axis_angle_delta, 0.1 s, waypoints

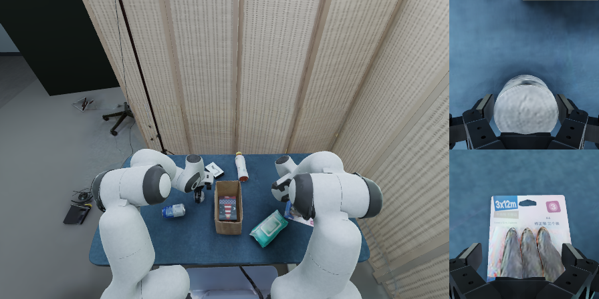R 465 -393 65, -20 -46 -87, -92 38 1, 84. L 529 174 23, 0 1 -100, -100 -2 0, 66. Camera -126 15 1085, 70 1 -72, 2 -100 0

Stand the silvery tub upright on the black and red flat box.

right position: -0.1 0.0 0.0; rotation: 0.41 0.34 0.85 0.9; gripper: 8.5
left position: 0.0 0.0 0.2; rotation: -0.70 0.72 -0.02 0.3; gripper: 2.5
